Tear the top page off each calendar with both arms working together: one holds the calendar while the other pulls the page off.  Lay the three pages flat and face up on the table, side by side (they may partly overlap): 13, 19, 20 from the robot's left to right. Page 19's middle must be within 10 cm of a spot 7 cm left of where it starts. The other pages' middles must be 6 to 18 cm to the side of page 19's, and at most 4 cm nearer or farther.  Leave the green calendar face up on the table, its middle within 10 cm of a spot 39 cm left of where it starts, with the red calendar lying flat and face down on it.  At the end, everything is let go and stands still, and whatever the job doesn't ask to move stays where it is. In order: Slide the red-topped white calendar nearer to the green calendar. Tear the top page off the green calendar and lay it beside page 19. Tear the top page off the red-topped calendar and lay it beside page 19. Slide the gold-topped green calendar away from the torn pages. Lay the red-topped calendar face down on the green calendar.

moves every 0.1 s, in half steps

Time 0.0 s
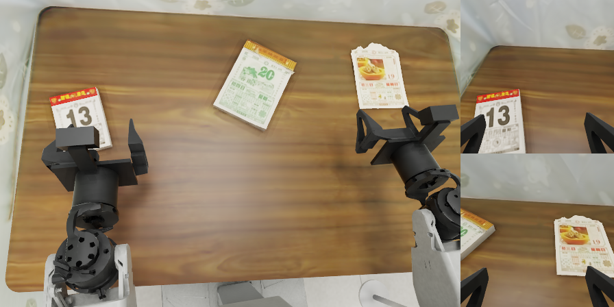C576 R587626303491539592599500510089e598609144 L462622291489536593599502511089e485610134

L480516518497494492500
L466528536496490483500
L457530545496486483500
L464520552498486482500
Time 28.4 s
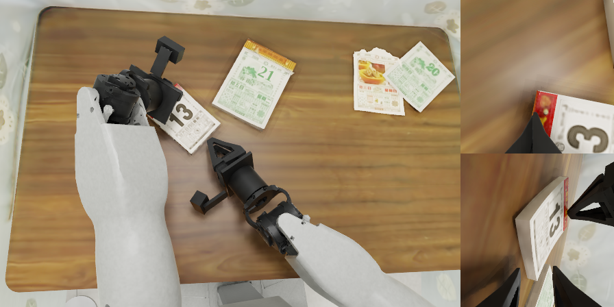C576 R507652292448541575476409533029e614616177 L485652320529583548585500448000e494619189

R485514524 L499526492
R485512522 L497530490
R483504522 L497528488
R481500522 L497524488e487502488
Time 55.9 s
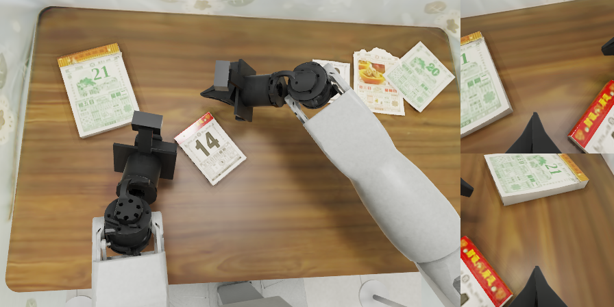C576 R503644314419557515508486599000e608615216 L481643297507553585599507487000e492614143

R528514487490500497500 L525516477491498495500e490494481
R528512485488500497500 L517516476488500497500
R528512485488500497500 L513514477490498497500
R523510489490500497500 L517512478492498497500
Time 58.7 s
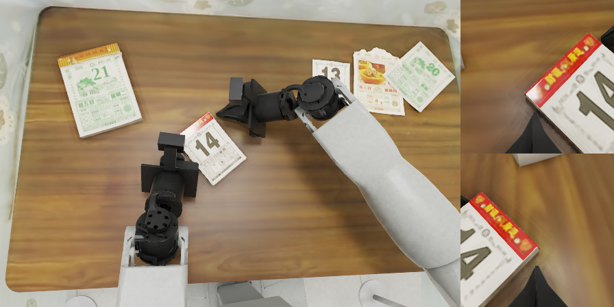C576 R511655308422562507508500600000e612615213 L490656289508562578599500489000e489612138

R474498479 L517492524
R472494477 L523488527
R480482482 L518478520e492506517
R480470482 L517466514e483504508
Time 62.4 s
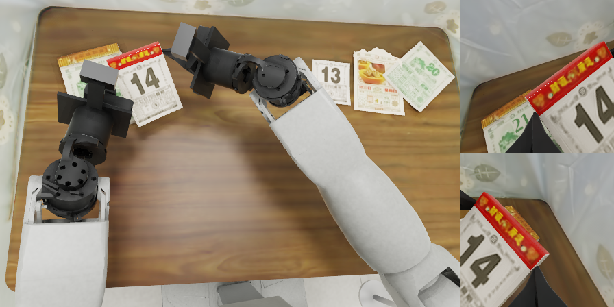C576 R483623325417537542532470590000e590617214 L461623314506535594595527484000e463615155

R430484512517498510500 L471486539517508506500
R427480520523500513500 L467482545523510507500
R430484516519500512500 L469488541521510506500
R426486514519498510500 L465490540521510508500
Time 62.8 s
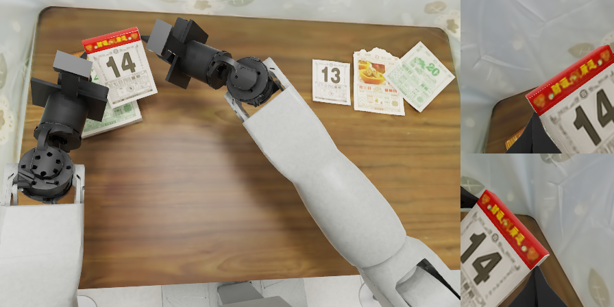C576 R474622332417526550538461584000e582616216 L451621322507521597593535486000e458615160

R428486518523498511500e468488535 L467490541521510506500
R430486518521498510500e473486539 L469492539519510506500
R451486505513494506500 L491490525514508504500
R459486503511494505500 L498492520512508503500
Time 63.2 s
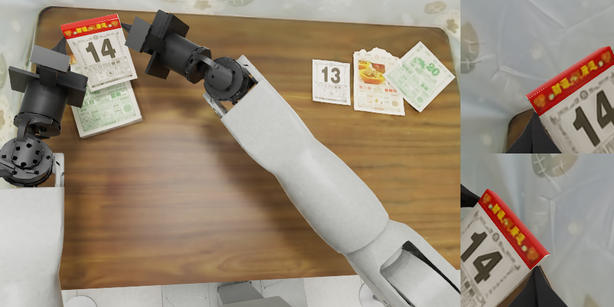C576 R467622337417517553541454579000e578614221 L443621327508512599591540488000e454615165

R457484503513496506500 L498494520512508503500
R454490501511496505500 L492498519509508505500
R456486497510496503500e491490527 L494492517509506505500
R460484496510496503500e499490530 L500492516508506503500
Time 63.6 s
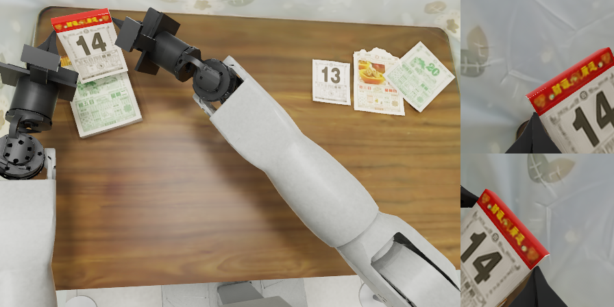C576 R462622339418511556545450574000e576613224 L438621330509504600590543490000e452615169

R468486496510494501500 L507494513508506503500
R472488499510494503500 L511496513506508503500
R470488497510496503500 L509496511506508503500
R468488496508496503500 L507496511506506505500
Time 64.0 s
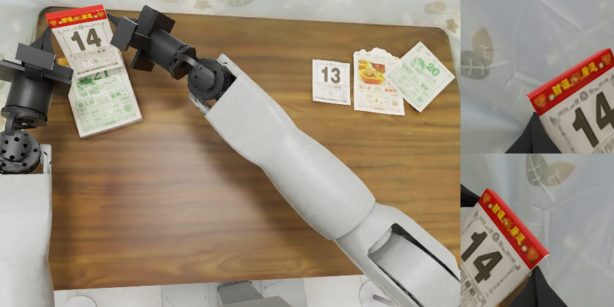C576 R460622341418507557545448573000e575612228 L437621332510501600589544491000e451615171

R471486493508494503500e500492522 L509494509504506502500
R475484489506494501500e504494519 L513494508504506502500
R481486488504494500500 L518494504502506502500
R483486488504494500500 L522496502502506502500
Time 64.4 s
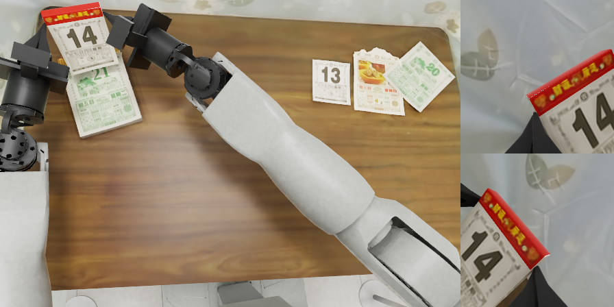C576 R459621342418506556545447572000e576611230 L435620333510499600589545492000e451615172

R481486488504494500500 L522498502500506502500
R483486488504494500500 L522498502500506502500
R481488488504494500500 L522498502500506502500
R481488488504494500500 L520498502500506502500
R483488488504494500500 L522498502500506502500
R481488486504494500500 L522498502500506502500
R483490486 L522498502500506502500
R483488486504494500500 L522498502500506502500
R483488488504494500500 L522498502500506502500
R481488488504494500500 L520498502500506502500
R483494486519494506500 L520504500515506508500
R485500486533496512500 L518510498531506514500
R488516483531496510500 L521524496527506513500
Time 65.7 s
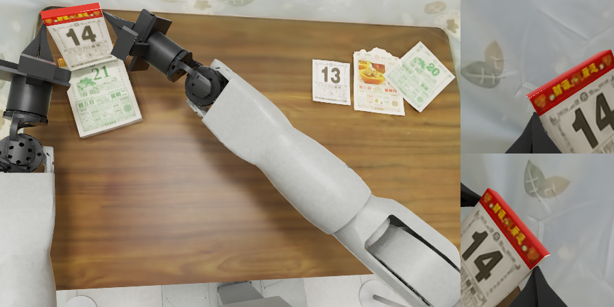C576 R459622341418494556549441564000e576611230 L435621332511486598587550498000e452615173

R490520483525496507500 L521532496521504512500
R491516477516494504500e507496509 L521526490511504509500
R491514473508494501500e514500504 L522526484
R499508456502494498500 L530520467498504502500
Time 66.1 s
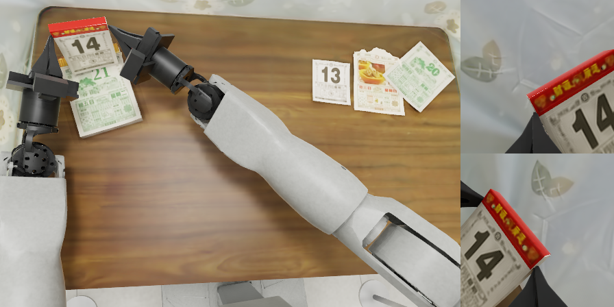C576 R460626338418487556550438560000e578611230 L436625330511479597585553502000e454615172

R507510442498496496500 L538522450494506501500
R510516427487496492500 L543528438480506496500
R509520422477494487500 L544530434471504493500
R508520428470494484500 L543528440465506492500
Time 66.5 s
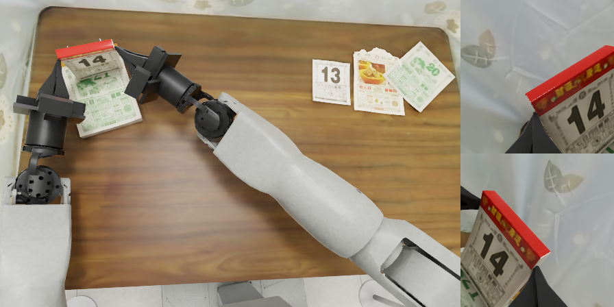C576 R463628328418498557547443567000e585615222 L440628320509491599588547497000e455614161

R509520437466494484500 L544526447463508490500
R505520442465494486500 L541526454461508490500
R502516448467494486500 L537524460461508488500
R499518454465496486500 L536522464463508488500
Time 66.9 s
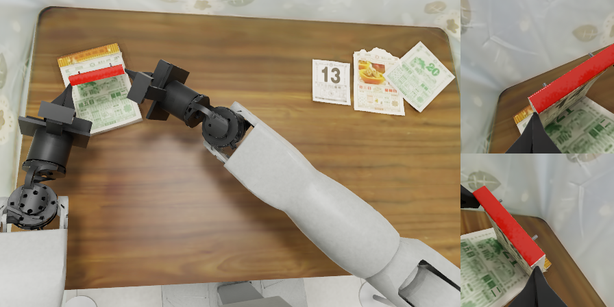C576 R467634320419522554542458580000e590617215 L444633311510517598592536485000e455612151

R497516455465494488500 L534522468463508486500
R495518459465494490500 L531524471465508486500
R494518461465494490500 L529526473465508486500
R492520467465496488500 L527528479464506484500
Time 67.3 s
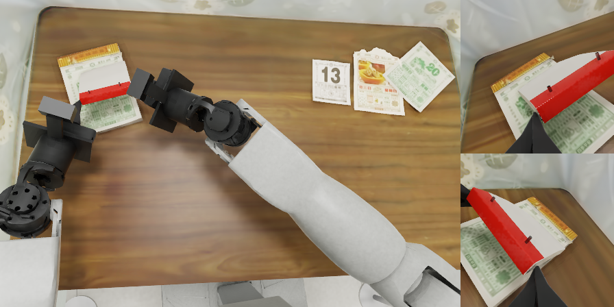C576 R470640314422544545538476589000e590617214 L446639306513541590595521476000e453611149

R487520472465496490500 L524528485466506482500
R484522480467496492500 L521530492468504484500
R483522486471496493500 L520526498472504485500
R483510490482496496500 L520514502483506488500
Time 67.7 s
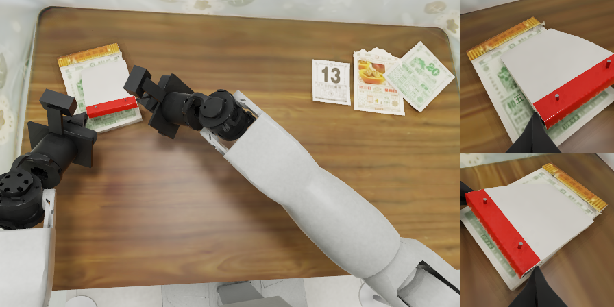C576 R470647311427559534537493593000e587617215 L447646303517558579596508474000e451611152

R483506494490496501500 L520512502491506491500
R485508494492498501500 L520516500493506493500
R485512492494498501500 L522520500495504493500
R485506492496498504500 L520514502497504492500e509506507
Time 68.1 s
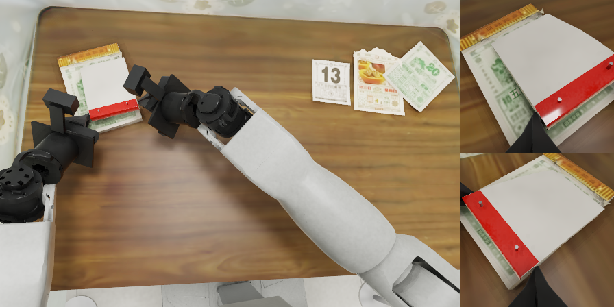C576 R471651311428562531537496593000e585616217 L447650303518562576596505473000e450611154

R483502494496496504500 L520510502497504492500
R483502494498496504500 L520508502499504494500
R483502492 L518508502498504496500
R483502492498496504500 L518510502498504496500
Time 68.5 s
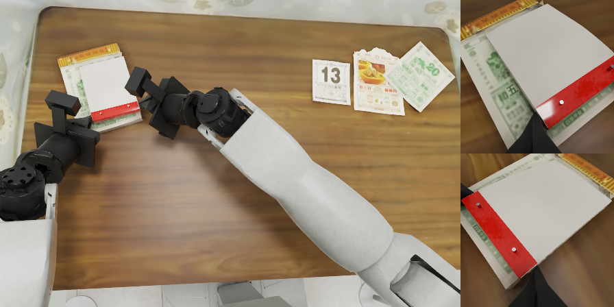C576 R471654312428563530537498593000e585616217 L447653303519563575596503473000e451612154

R483498492 L520504502501504494500
R483492492 L518502502500504496500
R483488492 L520502500498504496500
R483488492 L520502500498504496500
R483488492 L518502500498504496500
R483488492 L518502500498504496500
R483488492 L518502500498504496500
R483488490 L518502500500504496500
R483488490 L518502498500504496500
R483488492 L518502498498504496500
R483488492 L520502498498504496500
R483488492 L518502498498504496500
R483488490 L518502498498504496500
R485490490 L518502498498504496500
R496488502 L504500498498504496500
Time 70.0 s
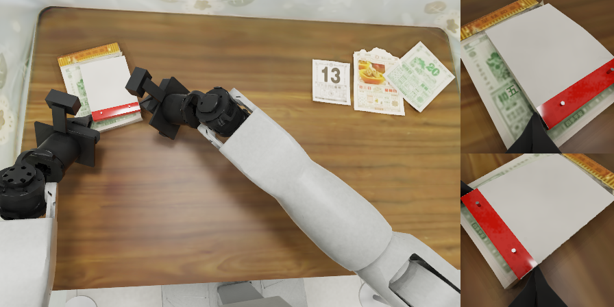C576 R471654312428563529537498593000e585616217 L447653304519563576596503473000e451612155

R507486513 L488498499498504496500
R512474517 L480486500498500496500
R521464529 L472474501500494498500
R537444526506502501514 L474448495502484500514
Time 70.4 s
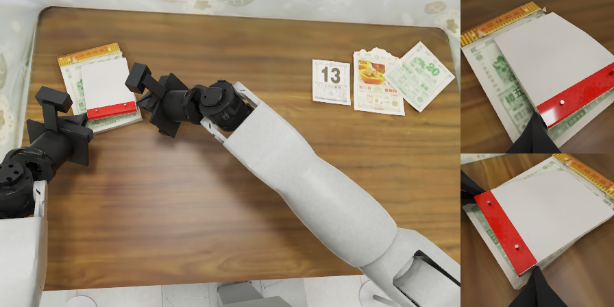C576 R470649310424561524532502595001e587616218 L445649304521562576596500473001e450612155

R550430520506502499508 L479430490502478500508
R570446508508510501521 L488444479504480500521
R584472503508518501514 L491472471506486501514
R571502494504516498509 L487494472502492500509
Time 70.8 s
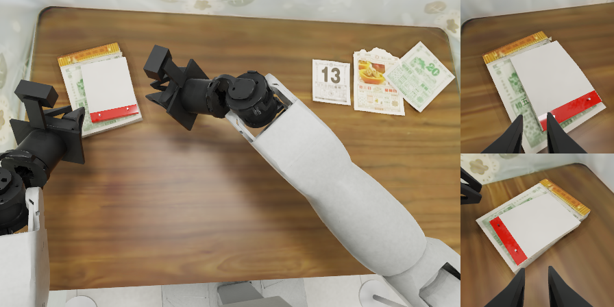C576 R479636310423556529536500593022e594617214 L446637301515558580598499482022e456613151

R566506483502514498518 L485494474502492502518
R576490490504518500517 L485482476504490502518
R564482499506516501509 L482480480506490503510
R569494496504516498518 L487486476504490500518
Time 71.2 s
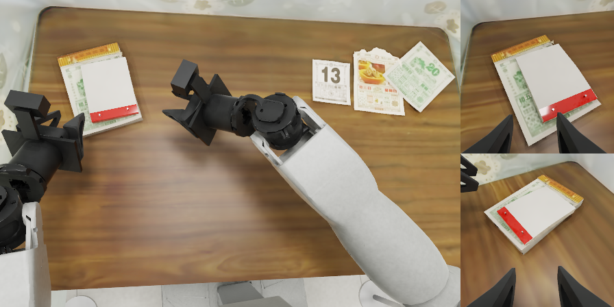C576 R488632305423553535542501591042e600618204 L445633298512554583599500486043e460612146

R579494493504518500518 L485484472504490502517
R569492494506516501510 L485488476504490502509
R567498492504514498518 L486486478504490502518
R565494493504516498517 L484486478504490500518
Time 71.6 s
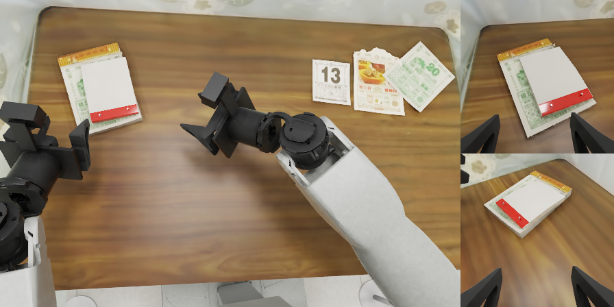C576 R498629300424550541548501588067e606619194 L445630294508551586600499491068e464612142

R565486497506516501509 L485486476504492502510
R544498501504510498500 L486496484500494502500
R542504503502510496518 L485498486500494502517
R543498507504510496518 L483494488502494502517
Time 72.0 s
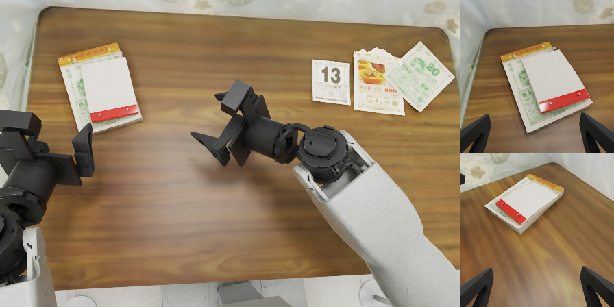C576 R504626297425548545552502585084e609618187 L445628292507549587600499493085e467611139

R543494509504510496509 L483492486502494502509
R539502508504510496500e509498477 L485498486500494502500
R537502510504510496500e504498478 L485500488500494504500
R533504508502510496500 L485500490500494504500
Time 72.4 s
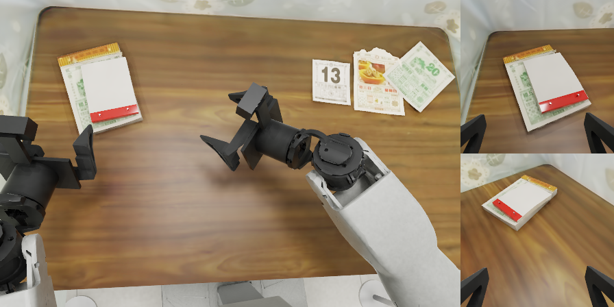C576 R508625296425547547554502584089e611618183 L445626290505547588600499494089e468611138

R529500509502508496500 L485498490500494502500
R531500510504508496500 L485498490500494502500
R533502512505508494500 L483498492500494504500
R527506513503508494500 L485502492
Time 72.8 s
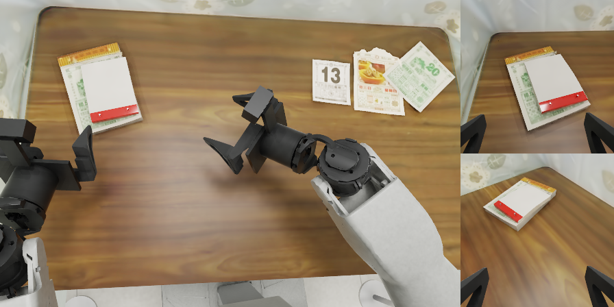C576 R509624295425546548555502583089e611617181 L445625290504546588600499496089e470610137

R522506517503508494500 L485504494
R522506519503508494500 L485504494
R522508517503506494500 L485504494
R522508517503506494500 L485504494
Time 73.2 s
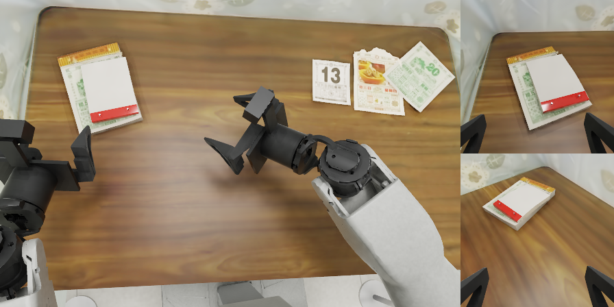C576 R510624295426546549556502583089e611617180 L444625289503546588600499496089e470610136

R522508519503506494500 L488504497
R515506512502504496500 L494504497
R509504505 L496502500
R506502505
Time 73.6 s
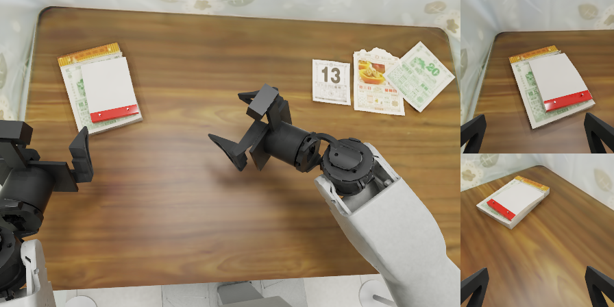C576 R512624297427546551557500582089e612617180 L443625289502547588600500497089e470610136

R504502502
hold
hold
hold
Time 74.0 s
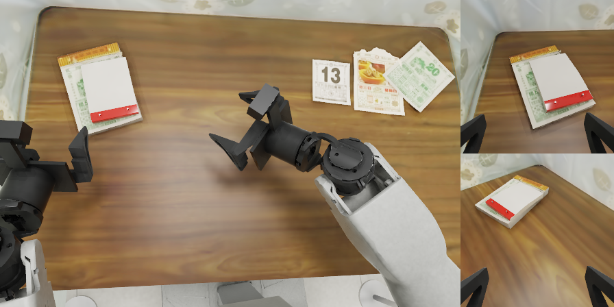C576 R512624297428546551558500582089e612617180 L443625289502547588600500497089e470610136

hold
hold
hold
hold
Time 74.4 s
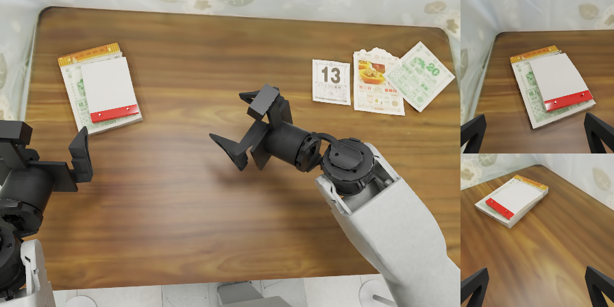C576 R512624297428546551558500582089e612617180 L443625289502547588600500497089e470610136

hold
hold
hold
hold
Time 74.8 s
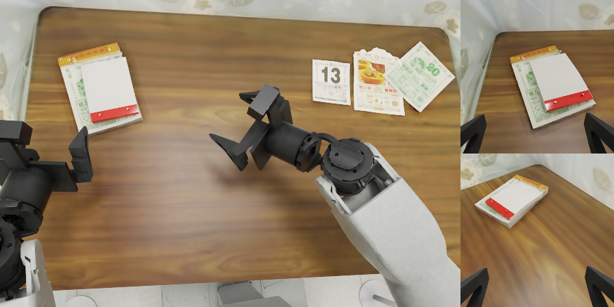C576 R512624297428546551558500582089e612617180 L443625289502547588600500497089e470610136

done
